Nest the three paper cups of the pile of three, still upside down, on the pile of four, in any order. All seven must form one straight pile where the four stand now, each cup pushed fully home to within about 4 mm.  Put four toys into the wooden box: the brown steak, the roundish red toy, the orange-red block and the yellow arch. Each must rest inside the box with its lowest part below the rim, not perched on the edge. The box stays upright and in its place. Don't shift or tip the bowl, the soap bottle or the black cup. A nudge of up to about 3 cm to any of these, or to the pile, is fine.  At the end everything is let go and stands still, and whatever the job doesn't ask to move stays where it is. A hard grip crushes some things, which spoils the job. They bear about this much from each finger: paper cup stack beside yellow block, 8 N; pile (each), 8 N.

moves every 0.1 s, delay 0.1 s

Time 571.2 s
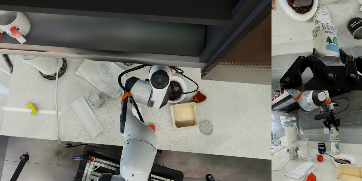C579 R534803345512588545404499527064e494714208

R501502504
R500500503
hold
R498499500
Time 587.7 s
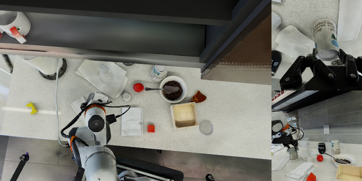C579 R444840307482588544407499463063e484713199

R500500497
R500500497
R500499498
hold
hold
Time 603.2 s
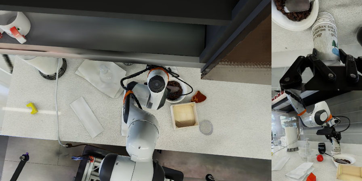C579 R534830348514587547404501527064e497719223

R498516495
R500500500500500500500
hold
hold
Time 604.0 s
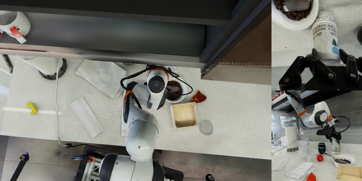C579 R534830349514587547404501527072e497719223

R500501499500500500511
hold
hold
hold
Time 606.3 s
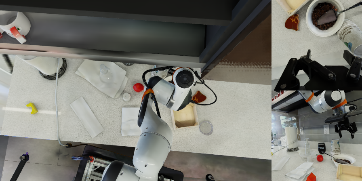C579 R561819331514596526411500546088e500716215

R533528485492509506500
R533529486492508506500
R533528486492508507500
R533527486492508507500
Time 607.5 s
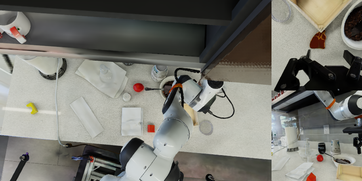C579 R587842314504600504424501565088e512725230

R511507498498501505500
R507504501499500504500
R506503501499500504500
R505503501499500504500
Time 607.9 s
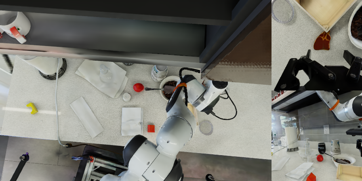C579 R590845312503600501426501567088e515728233

R506503500499500504500
R506504500499500504500
R506504499499500504500
R504502501500500504500
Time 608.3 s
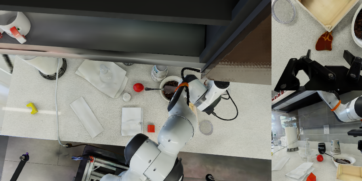C579 R592847311502600500426501568088e516729234

R503500502500499504500
R501498503500499503500
R500498503500499503500
R499498503500499503500
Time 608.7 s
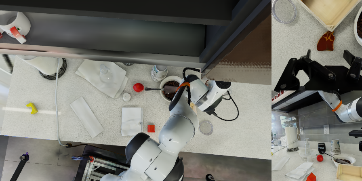C579 R593847311501600499427501568088e516729234

R499498503500499503500
R500498503
R501499502
hold
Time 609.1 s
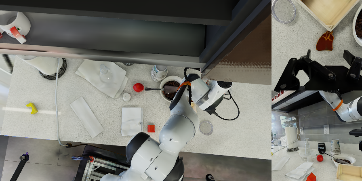C579 R593847311499600499426500568088e517730235

hold
hold
hold
hold
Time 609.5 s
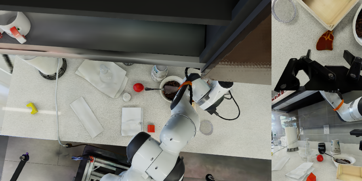C579 R593847312498600499426499567088e517730235

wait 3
R499514500
R498526501
R498527501
R500531501
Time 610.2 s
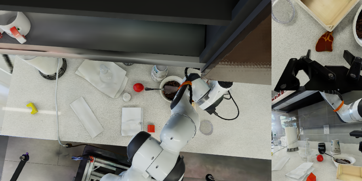C579 R592850311497600499426499567088e518731236

R501529501
R502526500
R502522500
R501519500
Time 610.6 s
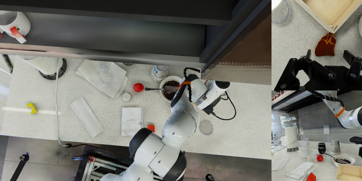C579 R592859312497600498426499568088e520734239

R501515500
R501513500
R501512500
R501511500
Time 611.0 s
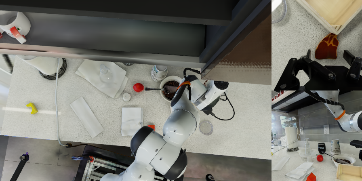C579 R592862312497600498426499568088e521736241

R500512500
R500509500
R500506499
R501504499
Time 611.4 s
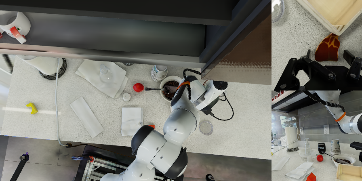C579 R592865312497600498426499568088e521737241

R501502499
R501502499
hold
R499502499
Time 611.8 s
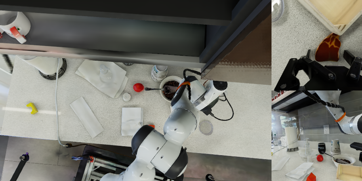C579 R593865312498600499426499567088e522737242

hold
hold
R499498500
R499497500
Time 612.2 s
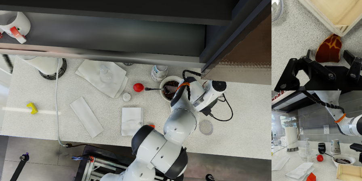C579 R593866312499600499426499567088e522737242

R499497500
R499497500
R499497500
R499498500
R499498499
R498499499
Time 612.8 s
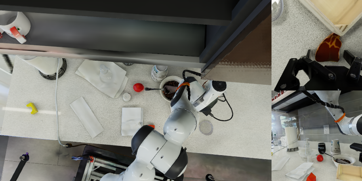C579 R593866312499600500426499567088e521737241

R498500499
hold
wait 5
R500500499500500500460
R500500499500500500460
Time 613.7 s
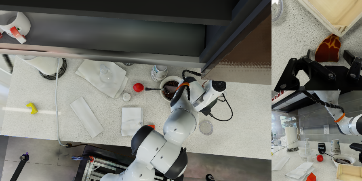C579 R592866312499600500426499567086e521737241

R500500499500500500460
R501500500500500500460
R501500500500500500460
R501500500500500500460
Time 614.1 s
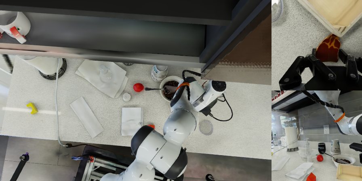C579 R592866312499600500426499567067e521736241

R501481500500500500460
R501463500
R501441499
R501427499
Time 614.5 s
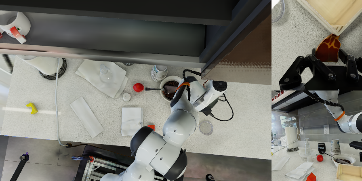C579 R592859312498600501426498567067e519734238

R494437489
R487453479499498499490
R479477468498498499490
R472493459497497499490
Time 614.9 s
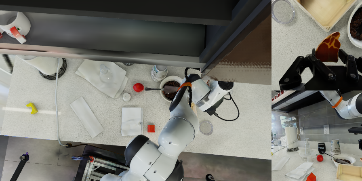C579 R590843310497600502425496566067e515727231

R469501455497496499490
R469501456498496498490
R471499457500496497490
R472497458501495496490
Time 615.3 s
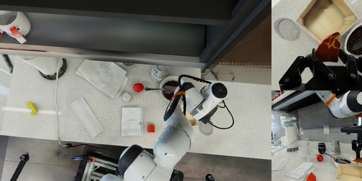C579 R581843299495600499424497564067e510721223

R472498458501495496490
R472499459501495497490
R480512470501496497490
R489522481501498497490
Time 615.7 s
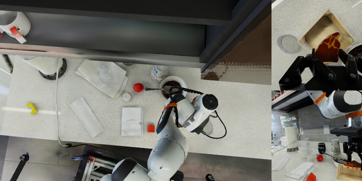C579 R570844286495600499421497561067e505717213

R498524490501498496490
R504525497500499496490
R507524501500499497490
R510523504
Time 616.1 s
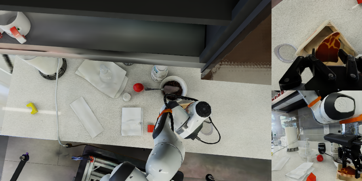C579 R567851282496600500420497560067e504716211

R510522505
R510520505
R509519505
R509516506
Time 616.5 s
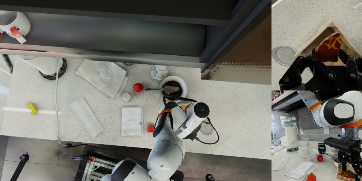C579 R567855281497600499420498560066e505717213

R508514507
R507513507
R507513507
R507512507
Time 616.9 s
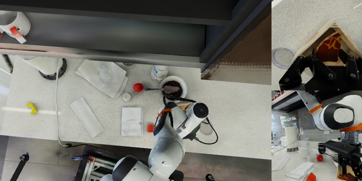C579 R567858281497600499420498560066e506718215

R507509507
R508507508
R508505508
R508504508
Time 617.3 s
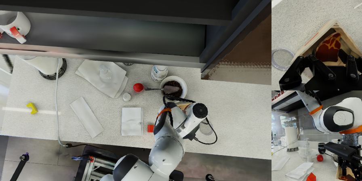C579 R567859281497600499420498560066e507718217

R508503508
R508503508
R507503507
R506503506
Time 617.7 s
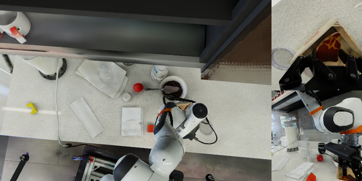C579 R567860282498600500420498560066e507718217

R504502505
R502501503
hold
hold
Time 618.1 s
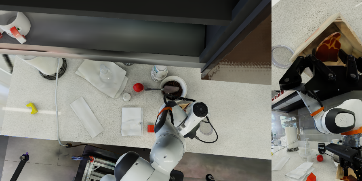C579 R569861283498600500420499560066e508719219

hold
hold
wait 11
R499499499500500500514
R499499499500500500508
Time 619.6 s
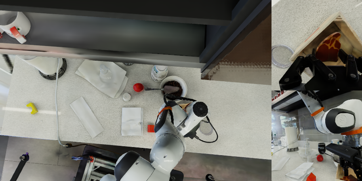C579 R569861283498600500420499560066e508719219

R499499499500500500508
hold
hold
hold
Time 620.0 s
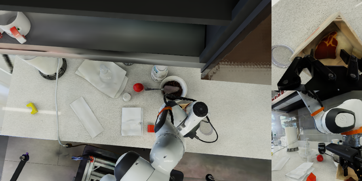C579 R569860283498600500420499560074e508719218

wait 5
R501481500
R501463500
R496453501500497500514
R493450502500495500514
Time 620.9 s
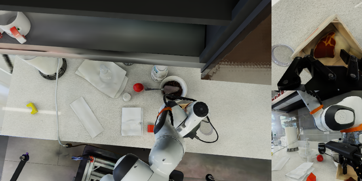C579 R568856283498600500419498559076e506718216

R486461504499488500510
R479474506498481500500
R473486509497476500500
R469493510496473500500
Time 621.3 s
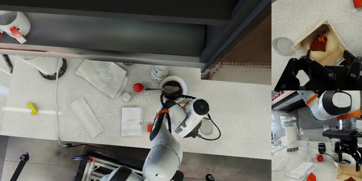C579 R563844285497600500413497549088e501715207

R469495510496472500500
R469495509497471499500
R471494510497471499500
R471493510497471499500
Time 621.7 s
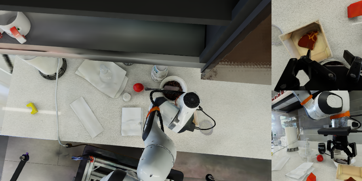C579 R552842290497600497402498519088e499714206

R471492511497471499500
R471492511497471499500
R472492512497471499500
R473492513497471499500
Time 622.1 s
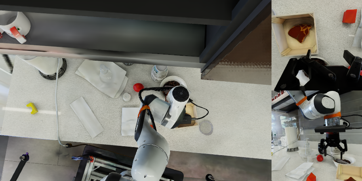C579 R543840293498600494400498494088e497714205

R474492515497471499500
R475492517497471498500
R475491519497471498500
R476491520497471498500
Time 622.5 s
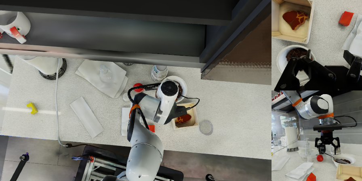C579 R533838297501600492406498466088e495714204

R476492521497471498500
R477494522497471498500
R477497523497471497500
R477501524497471497500
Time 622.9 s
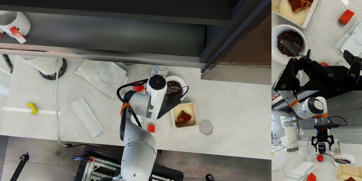C579 R524836302504600492420499440088e493714205

R478504526497471497500
R478507528497471497500
R479509530497471497500
R479511532497471497500
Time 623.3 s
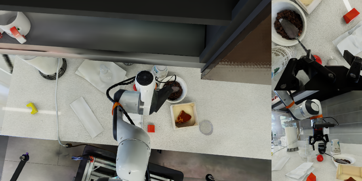C579 R515836307510599492443499418088e492714208

R479513534498471497500
R479515535498471497500
R487513529499479498500
R488513529500481498500
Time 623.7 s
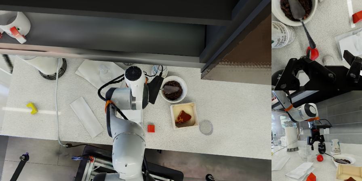C579 R507838313514599493467498405088e491715212

R490513529500482498500
R490512528500482498500
R492511524500486498500
R493511523501488499500
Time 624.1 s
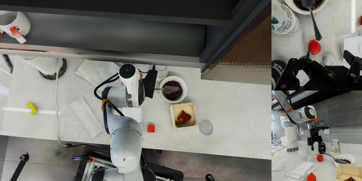C579 R504840317516599495483498402088e491716216

R494510522501489499500
R495510521501490499500
R494509521501490499500
R494509521501490499500
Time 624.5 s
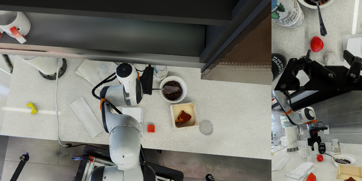C579 R502841319516599496491498400088e490716217

R494510521500491499500
R495510520500492499500
R497509518501494499500
R498508516501496499500
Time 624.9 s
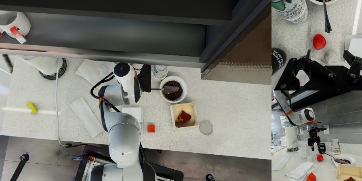C579 R500841321517599497498498400088e490717219

R500507514501497499500
R500506513
R500506513
R500506513
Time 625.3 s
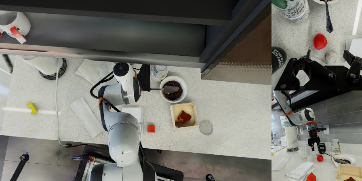C579 R500842322518598498500498400088e490717220

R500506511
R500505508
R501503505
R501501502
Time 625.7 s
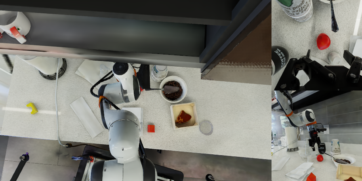C579 R500844325518598499501498400088e490718222

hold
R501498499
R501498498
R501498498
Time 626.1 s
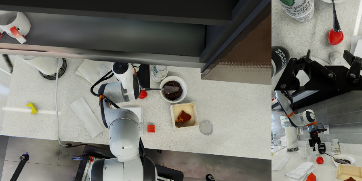C579 R500844325518598499501498400088e490718223

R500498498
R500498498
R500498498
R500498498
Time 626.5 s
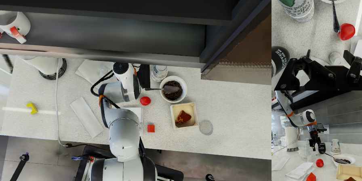C579 R500844325518598499501498400088e490718223

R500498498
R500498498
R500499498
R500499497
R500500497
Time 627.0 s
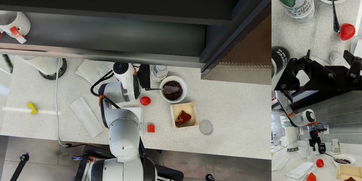C579 R500843326518598499501499400088e490718223

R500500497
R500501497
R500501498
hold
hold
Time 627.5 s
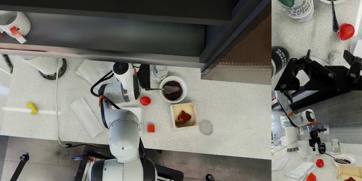C579 R500843325518598499501499400088e490718223

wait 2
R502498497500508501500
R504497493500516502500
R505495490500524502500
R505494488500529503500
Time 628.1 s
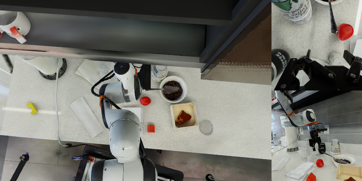C579 R501843324518598498494499400088e491718222

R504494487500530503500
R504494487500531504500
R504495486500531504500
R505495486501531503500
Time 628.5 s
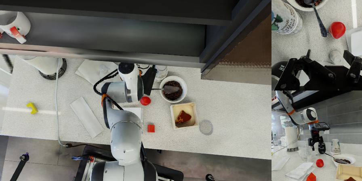C579 R503841321514599494468499405088e491717220

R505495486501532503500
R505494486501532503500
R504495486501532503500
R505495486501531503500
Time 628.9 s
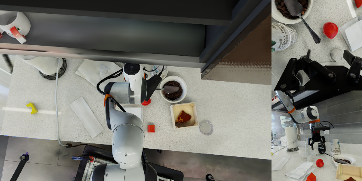C579 R506840318510599493442500419088e491717218

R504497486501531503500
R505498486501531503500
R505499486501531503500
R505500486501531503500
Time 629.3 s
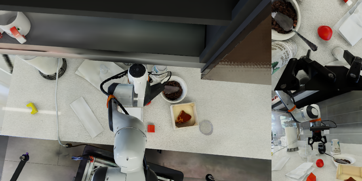C579 R508839315506600493421500439088e492716215

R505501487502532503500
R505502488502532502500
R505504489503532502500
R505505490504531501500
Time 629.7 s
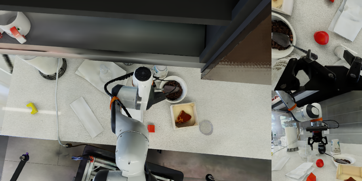C579 R510840311502600492407499464088e492715212

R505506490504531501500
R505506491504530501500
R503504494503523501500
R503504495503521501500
